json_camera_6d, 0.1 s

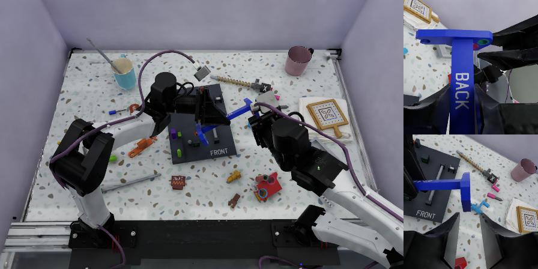R 164 -40 826, -25 -64 73, 90 -43 -8, 33. L 70 -46 863, 100 5 5, 3 23 -97, 32. Camera 949, 0 -48 -88
{"right": {"position": [0.164, -0.040, 0.826], "rotation": [-0.364, -0.634, -0.682, 0.898, -0.432, -0.077], "gripper": 0.033}, "left": {"position": [0.070, -0.046, 0.863], "rotation": [0.061, -0.971, -0.233, 0.032, 0.235, -0.971], "gripper": 0.032}}

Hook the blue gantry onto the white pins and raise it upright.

{"right": {"position": [0.160, -0.043, 0.827], "rotation": [-0.365, -0.625, -0.690, 0.894, -0.441, -0.074], "gripper": 0.032}, "left": {"position": [0.070, -0.045, 0.868], "rotation": [0.061, -0.973, -0.221, 0.043, 0.224, -0.974], "gripper": 0.000}}
